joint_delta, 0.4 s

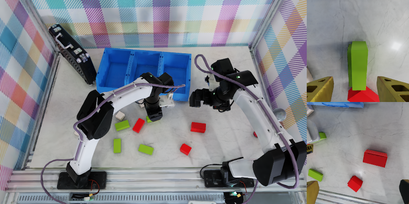R joints 15 76 74 -73 -12 18, 246 -202 199, 19 27 -94, 1 -96 -28, 92. L joints -46 123 100 -66 0 25, 288 6 58, 0 0 -100, -95 -32 0, 49. Camera -165 -12 950, 50 1 -87, -1 -100 -2

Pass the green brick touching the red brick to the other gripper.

R497489519486474482499 L501500495499500502499
